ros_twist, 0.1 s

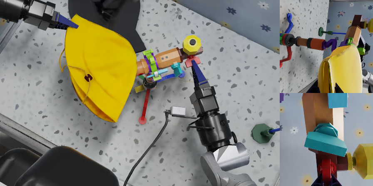R 504 -102 312, 66 75 1, 1 -2 100, 9. L 432 235 334, 30 -87 -38, 11 -36 92, 11. Camera 191 -101 1317, 16 9 -98, 48 -87 0

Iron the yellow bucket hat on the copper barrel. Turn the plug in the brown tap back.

right_twist: {linear: {x: 0.000, y: 0.000, z: 0.000}, angular: {x: 0.00, y: 0.00, z: 0.00}}
right_gripper: {position: 0.000}
left_twist: {linear: {x: 0.020, y: 0.020, z: 0.000}, angular: {x: 0.00, y: 0.00, z: 0.00}}
left_gripper: {position: 0.000}
